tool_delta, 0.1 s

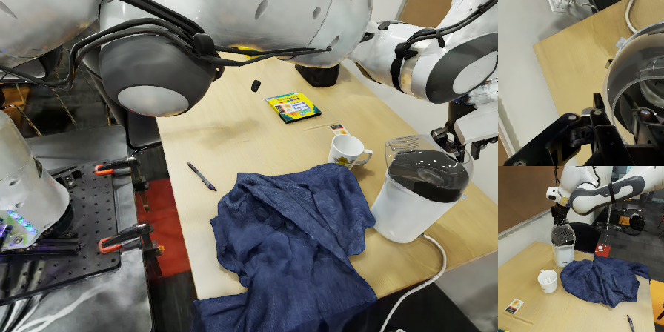R 494 387 433, 49 87 -2, -87 49 3, 23. Camera 649, 6 73 68, 100 -9 0

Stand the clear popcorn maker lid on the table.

R499499503501498498494
